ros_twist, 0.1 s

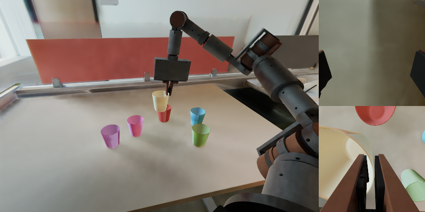R 610 -445 201, 4 8 -100, -47 -88 -9, 6. L 439 501 -473, 40 9 -91, 1 -100 -9, 72. Base. Head -36 29. Camera 129 -41 476, 70 -52 -48, -59 -81 0

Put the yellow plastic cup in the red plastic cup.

right_twist: {linear: {x: 0.049, y: -0.045, z: -0.002}, angular: {x: 0.01, y: 0.00, z: -0.23}}
right_gripper: {position: 0.000}
left_twist: {linear: {x: 0.000, y: 0.000, z: 0.000}, angular: {x: 0.00, y: 0.00, z: 0.00}}
left_gripper: {position: 0.071}
cmd_vel: {linear: {x: 0.000, y: 0.000}, angular: {z: 0.00}}
head: {pan: 0.00, tilt: 0.00}
